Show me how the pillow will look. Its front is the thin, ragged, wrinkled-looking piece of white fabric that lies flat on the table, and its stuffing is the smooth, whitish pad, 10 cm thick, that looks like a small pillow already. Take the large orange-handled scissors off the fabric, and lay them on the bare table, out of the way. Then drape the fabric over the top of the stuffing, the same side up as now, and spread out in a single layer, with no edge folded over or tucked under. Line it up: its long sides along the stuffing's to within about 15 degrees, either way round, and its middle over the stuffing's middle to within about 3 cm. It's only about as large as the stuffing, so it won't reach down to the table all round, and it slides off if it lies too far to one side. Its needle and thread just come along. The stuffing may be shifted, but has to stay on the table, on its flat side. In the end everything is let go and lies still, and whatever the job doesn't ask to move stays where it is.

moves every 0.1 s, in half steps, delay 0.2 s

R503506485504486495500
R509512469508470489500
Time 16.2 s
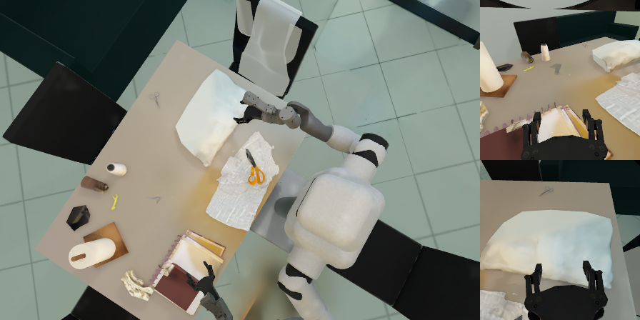C582 R506800344425559531540502592073e628787302 L463798182445526580583503556073e579763136

R513518464513464486500
R513518464513464486500
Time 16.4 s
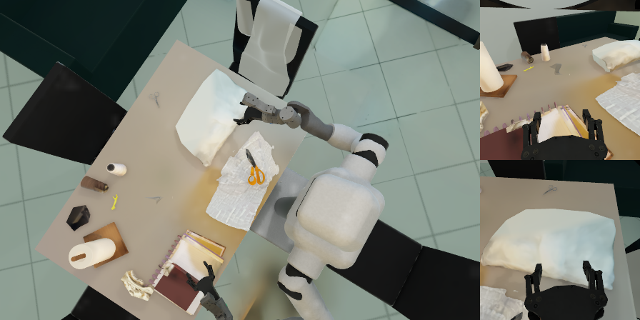C582 R507801341424561525530499595073e631785307 L463798182445526580583503556073e579763136

R515518463512464485500
R514516466513466486500e522438581
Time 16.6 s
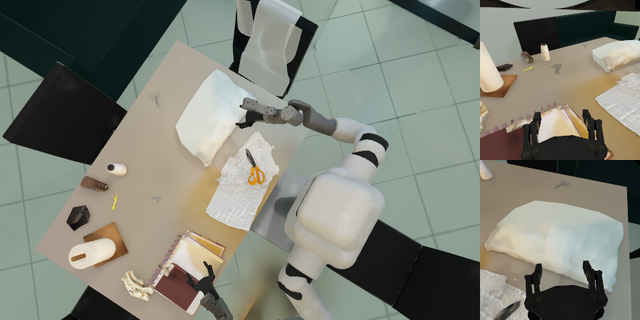C582 R508803337425563517517494598073e635780314 L463798182445526580583503556073e579763136

R510514468512466489500e514434580
R512516467513464486500
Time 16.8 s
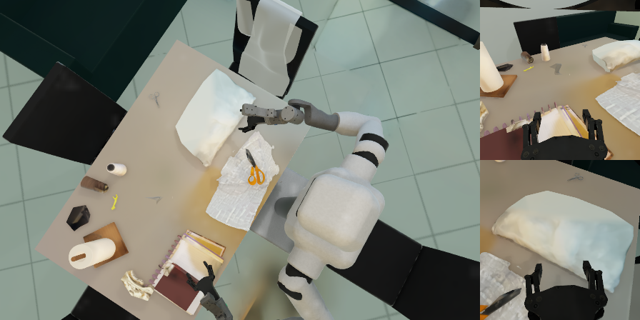C582 R509804333426566511504489599073e637774322 L463798182445526580583503556073e579763136

R511516465513464486500
R510514468511466487500
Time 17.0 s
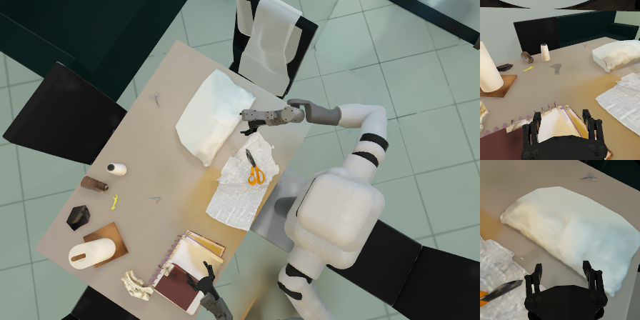C582 R511806329428569504491485598073e638768329 L463798182445526580583503556073e579763136

R510514468511466487500
R509514469512464489500
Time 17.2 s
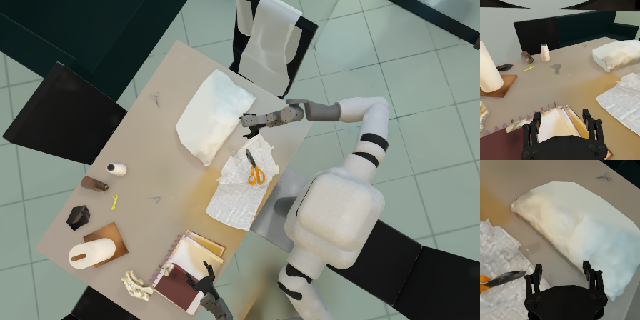C582 R512808325431573497478482596073e637763334 L463798182445526580583503556073e579763136

R510514468511464487500
R511514469513466486500
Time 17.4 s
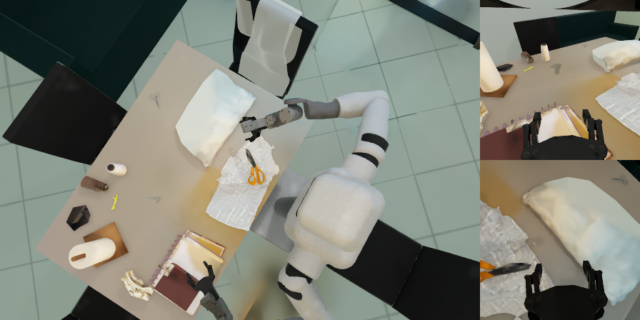C582 R513810321435576491464480591073e635759338 L463798182445526580583503556073e579763136

R509512469512466489500
R508512467512464489500
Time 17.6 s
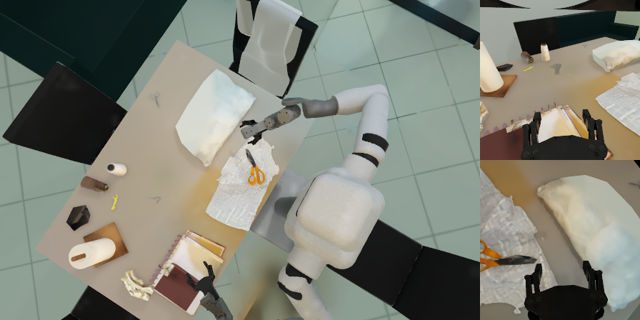C582 R515811318441579487452478585073e633756341 L463798182445526580583503556073e579763136

R509514469511466487500
R508512467511466487500
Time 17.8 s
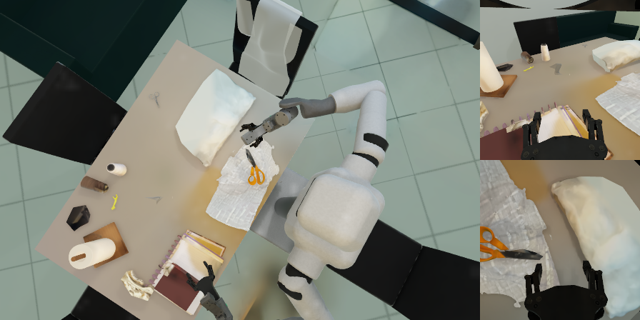C582 R516813314446583483440477577073e629754344 L463798182445526580583503556073e579763136

R507512465511464490500
R506512463511464490500
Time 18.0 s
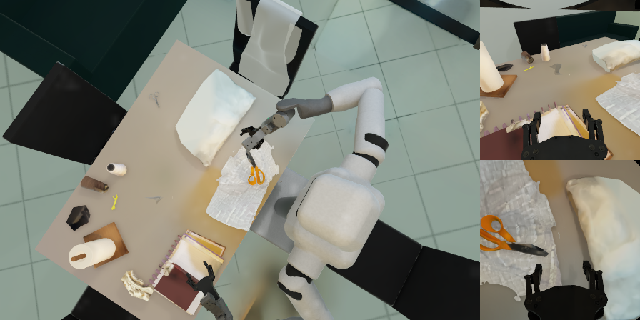C582 R517815311453586480430477568073e626753346 L463798182445526580583503556073e579763136

R509514464511466487500
R505512461510466488500
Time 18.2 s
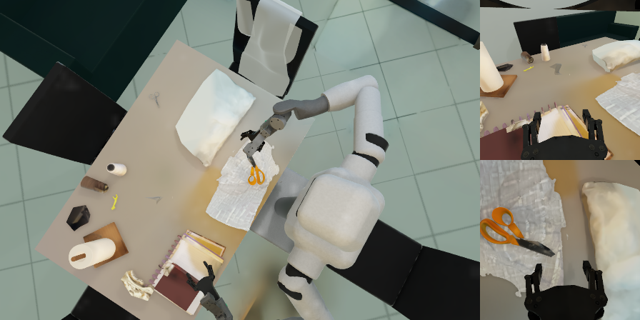C582 R519817308459589478421478557073e621753347 L463798182445526580583503556073e579763136

R506512463510464488500
R507512465511464490500
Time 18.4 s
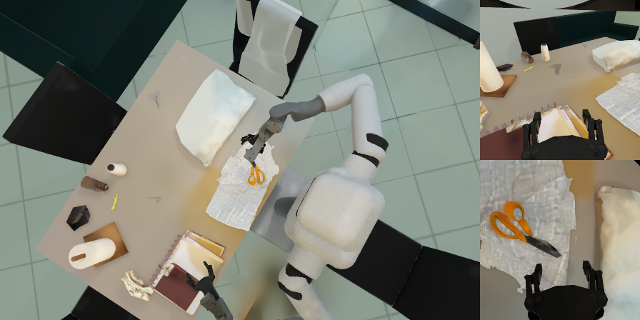C582 R520818304467591477414480546073e616753348 L463798182445526580583503556073e579763136

R506512463511464490500
R508512462511464487500
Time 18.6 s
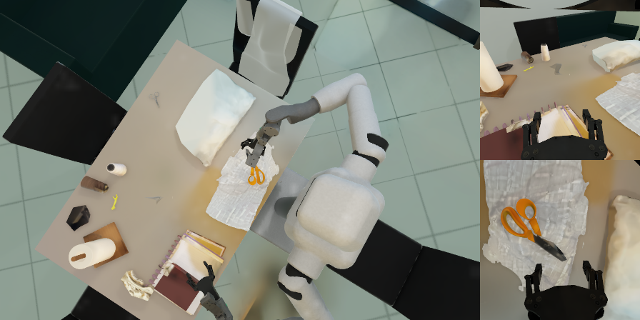C582 R521820300473593476408482534073e611753348 L463798182445526580583503556073e579763136

R508512462511466487500e431478506
R508514462510466488500e429470507
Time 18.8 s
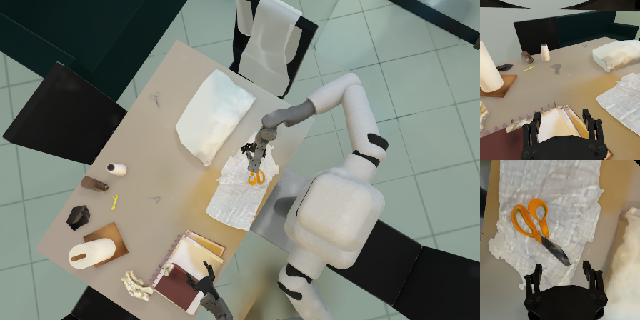C582 R522821296481596477403486521073e605752349 L463798182445526580583503556073e579763136

R502506483508478494500
R503506485506480495500
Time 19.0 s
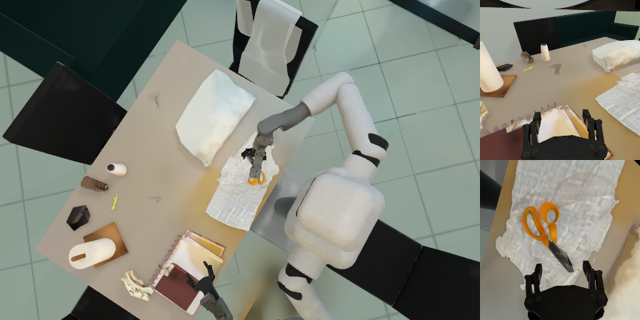C582 R523823292488597478401490509073e599750349 L463798182445526580583503556073e579763136

R506508481508478494500
R505508475507478492500e445470499
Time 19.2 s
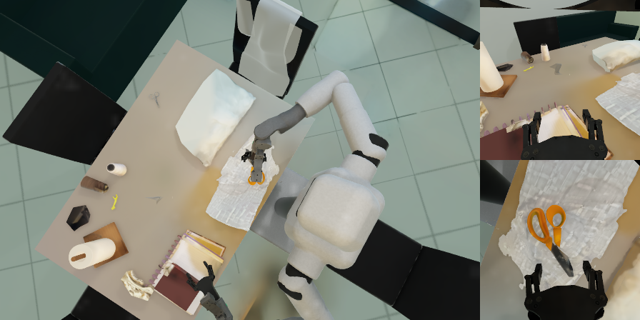C582 R524823292491598480400492502073e595749349 L463798182445526580583503556073e579763136

R502504486504488495500e460462505
R496502497506490499500
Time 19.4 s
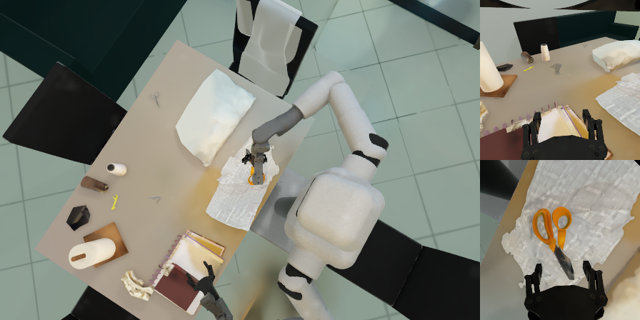C582 R525825288496598481400495494073e591747349 L463798182445526580583503556073e579763136

R503504492505488497500
R503506485504486495500
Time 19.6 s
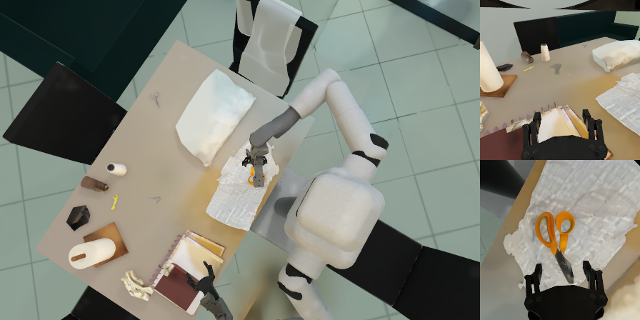C582 R525825288497599483400496491073e587745349 L463798182445526580583503556073e579763136

R504506487504486495500e460466496
R503506487504486495500e458458497
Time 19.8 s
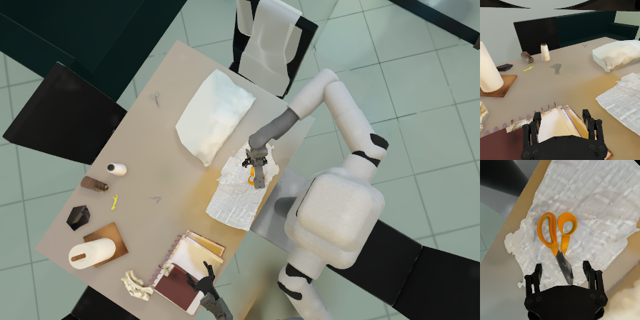C582 R525825287500599484401497486073e584743348 L463798182445526580583503556073e579763136

R499502498505488497500
hold
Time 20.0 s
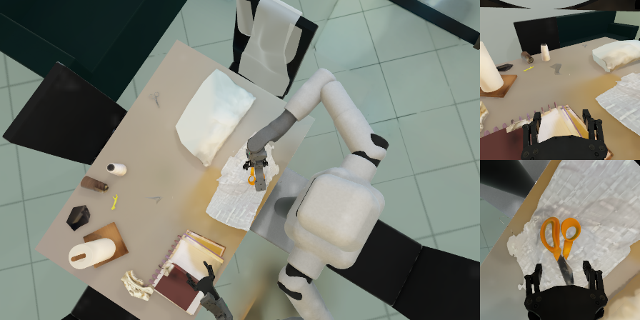C582 R526826285502599486402499482073e581741348 L463798182445526580583503556073e579763136

hold
hold
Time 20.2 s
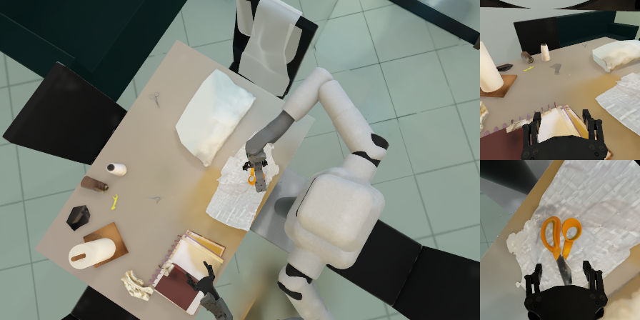C582 R526826285503599486402500480073e579739347 L463798182445526580583503556073e579763136

hold
R502518499
R502532499
R506536499
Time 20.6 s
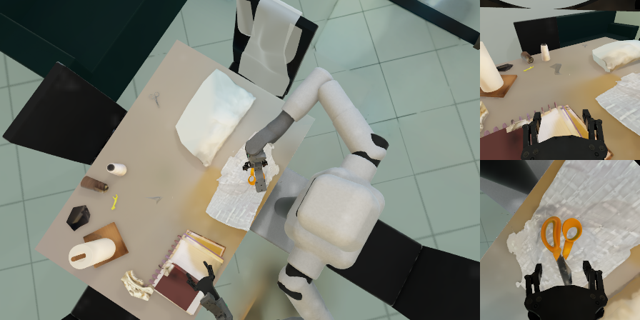C582 R525827285503599486402500479073e579740347 L463798182445526580583503556073e579763136

R505530497e489492497
R504524498e486486498
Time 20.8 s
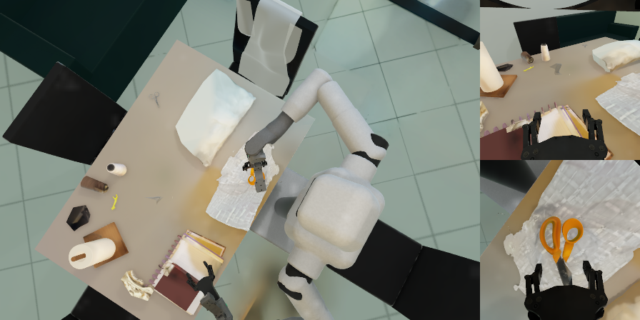C582 R526831285503599487402500479073e579740347 L463798182445526580583503556073e579763136

R500510504
R499510503
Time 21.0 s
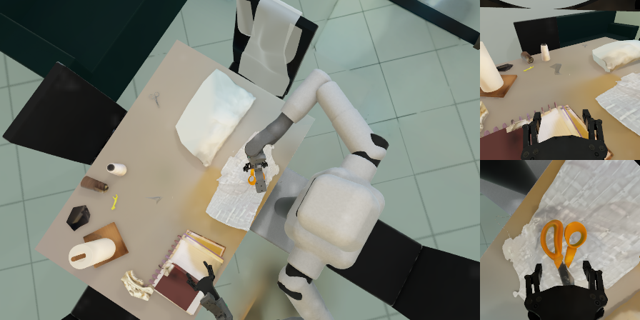C582 R526833285503599486402500479073e578740346 L463798182445526580583503556073e579763136

R500512500
R500516500
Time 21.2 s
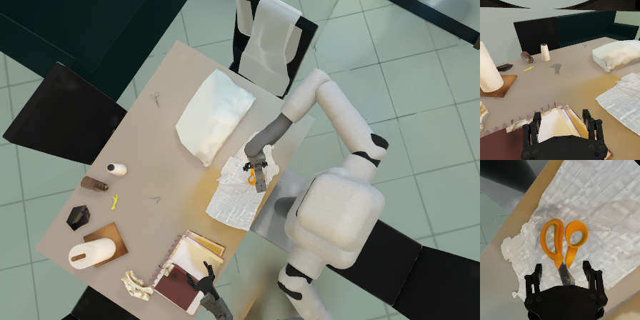C582 R526834285503599487402500479073e577740346 L463798182445526580583503556073e579763136

R502518499e492494497
R502516499e490492498
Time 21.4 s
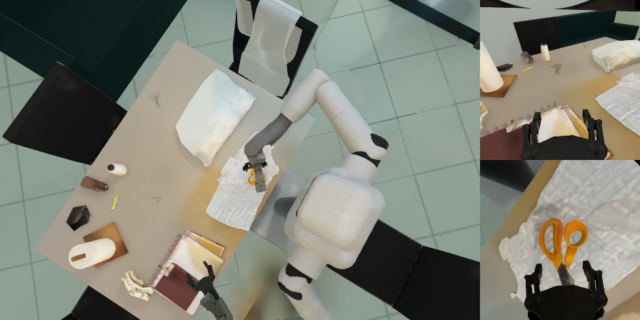C582 R526835285503599486402500479073e577740346 L463798182445526580583503556073e579763136

R501508502
hold
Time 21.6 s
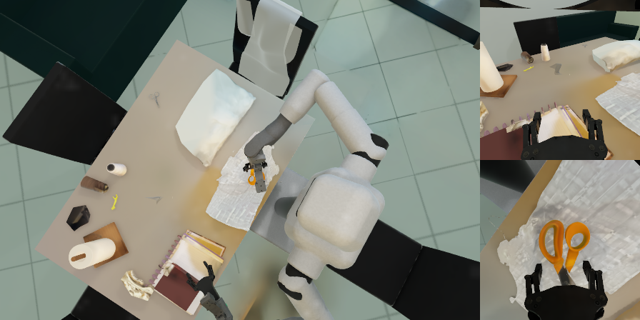C582 R526837285503599486402500479073e576740346 L463798182445526580583503556073e579763136

hold
hold
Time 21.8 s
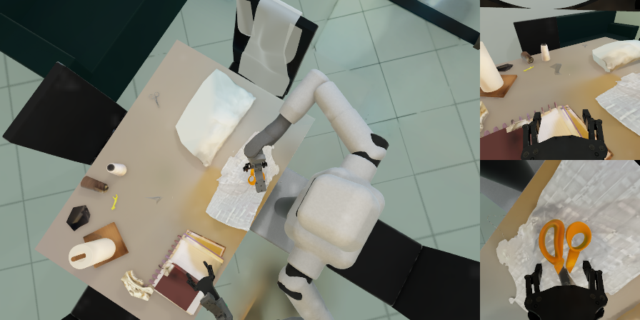C582 R527837285503599487402500479073e576739346 L463798182445526580583503556073e579763136

R499500498500500500460
R499500498500500500460
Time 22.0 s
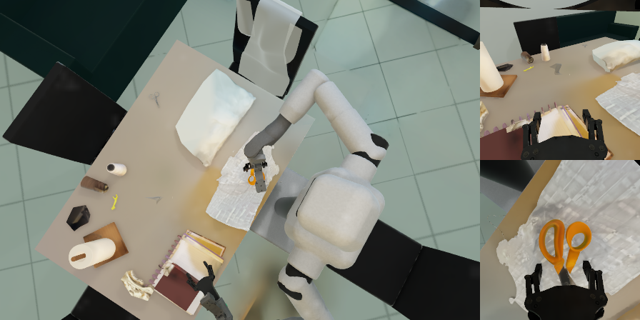C582 R526837285503599487402500479073e576739346 L463798182445526580583503556073e579763136

R500500500500500500460
R500500500500500500460
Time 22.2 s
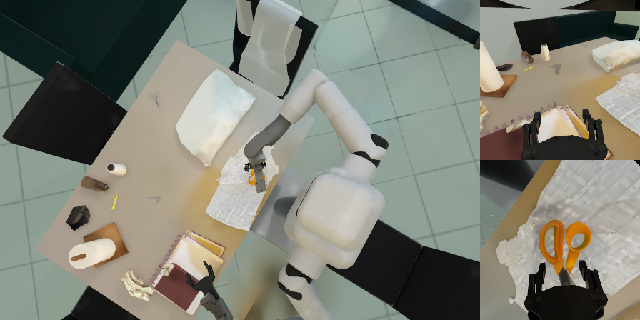C582 R526837285503599486402500479044e576739346 L463798182445526580583503556073e579763136

R500500500500500500460
R500500500500500500460
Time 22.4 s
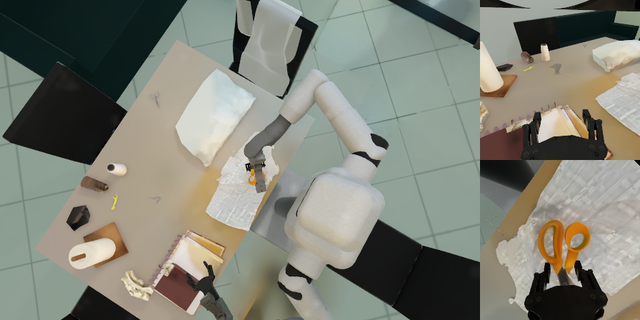C582 R526837285503599486402500479044e576739346 L463798182445526580583503556073e579763136

hold
hold
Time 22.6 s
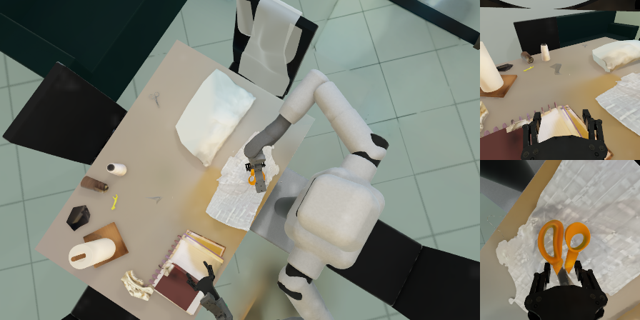C582 R526837285503599486402500479044e576739346 L463798182445526580583503556073e579763136

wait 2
R500470500500514500490
R498438501500528500490
R496436505499534503490
R497450508499536503490
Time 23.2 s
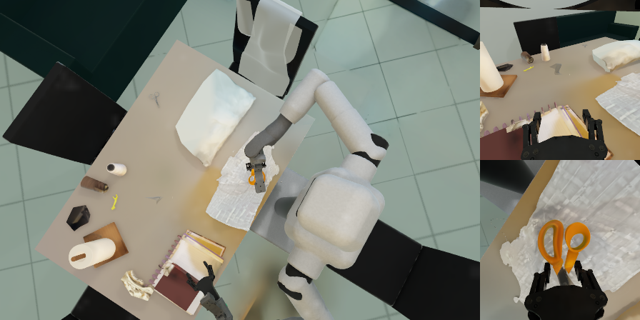C582 R527832285503599486401501489044e577738347 L463798182445526580583503556073e579763136

R508464520500538500490
R513472529500540500490
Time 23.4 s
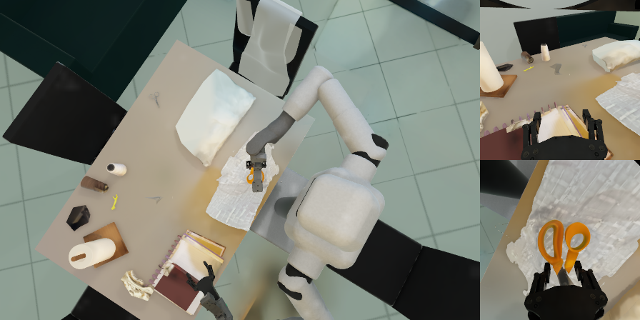C582 R527827286500599486400501503044e580737349 L463798182445526580583503556073e579763136

R523484544498540501490
R528490555498540501490
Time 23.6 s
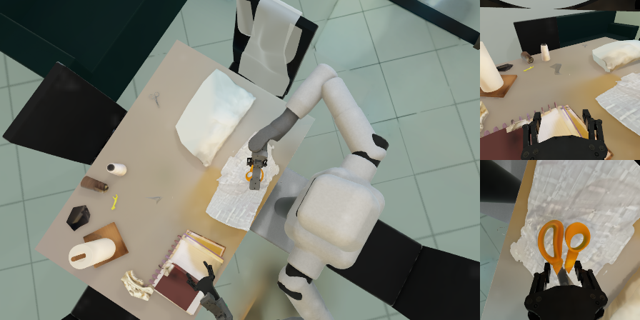C582 R528824289498599487402501517044e585736350 L463798182445526580583503556073e579763136

R531496560500540500490
R529498557500540500490
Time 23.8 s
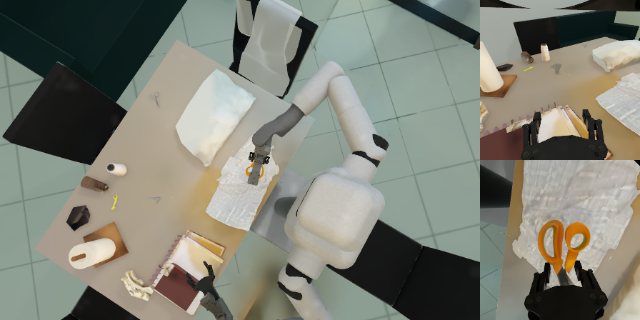C582 R530823295496599487405500531044e592737352 L463798182445526580583503556073e579763136

R531500556500540500490
R531500556500540500490
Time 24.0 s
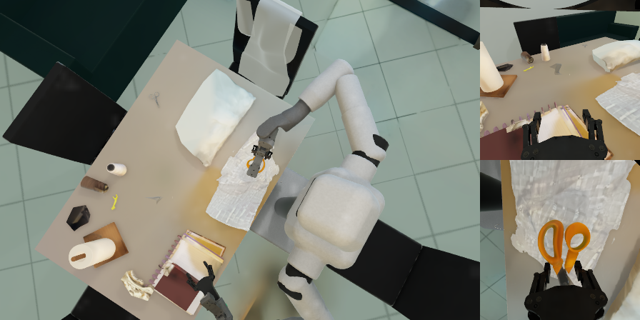C582 R533823301494599488411500545044e600737354 L463798182445526580583503556073e579763136

R531502556500540500490
R529502557500540500490
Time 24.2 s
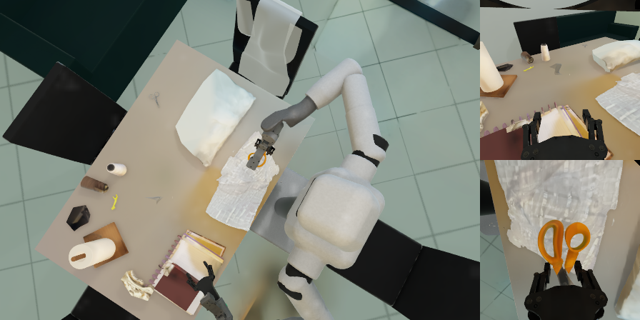C582 R536823306492599489418500557043e607737354 L463798182445526580583503556073e579763136

R531502556500540500490e562490498
R529500557500540500490e558486495
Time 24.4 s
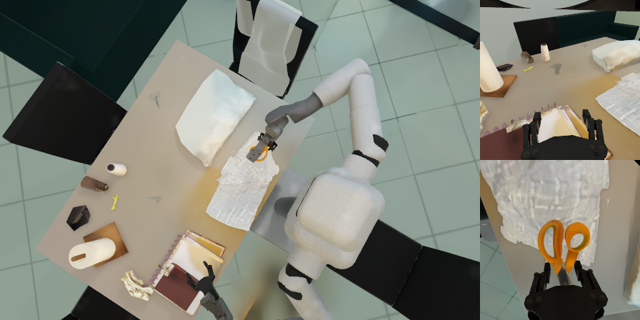C582 R539823312490599490427500569043e613737354 L463798182445526580583503556073e579763136

R531500560500540500490
R530500559500540500490
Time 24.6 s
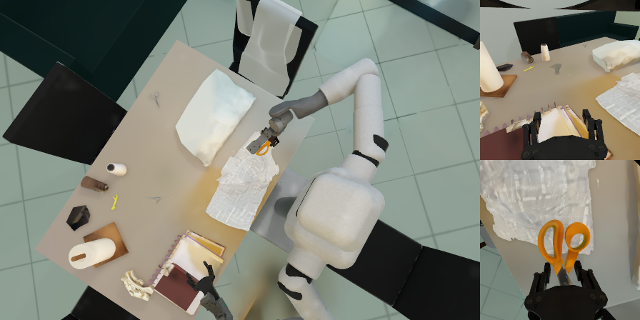C582 R542823318489599491438500579043e619736353 L463798182445526580583503556073e579763136

R533502560499540498490
R530502559500540500490
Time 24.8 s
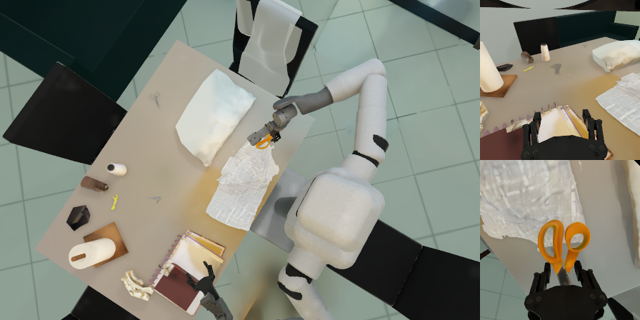C582 R544823324487599493450500587043e625736352 L463798182445526580583503556073e579763136

R531504565502540499490
R536504565501540497490
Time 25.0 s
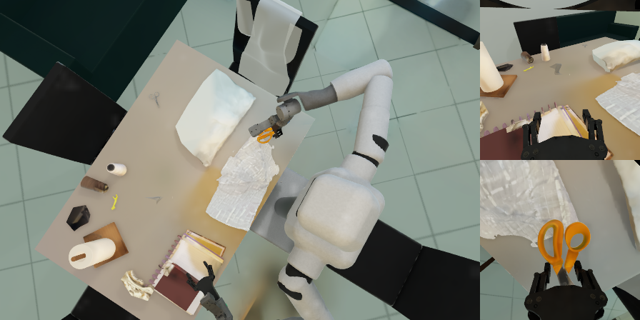C582 R547823329486599494463500593043e630735351 L463798182445526580583503556073e579763136

R533508564502540499490
R529512561502540499490
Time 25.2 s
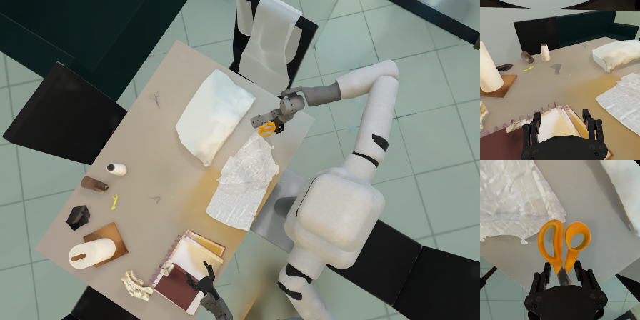C582 R550823335486599496477501597043e634733350 L463798182445526580583503556073e579763136

R524520546502540499490e513480498
R519526537502540499490e506488499
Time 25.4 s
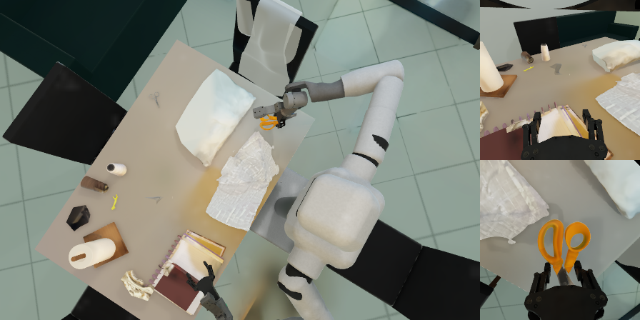C582 R553824341486599498492501600043e636731350 L463798182445526580583503556073e579763136

R512532523502536499490
R506534512502530499490
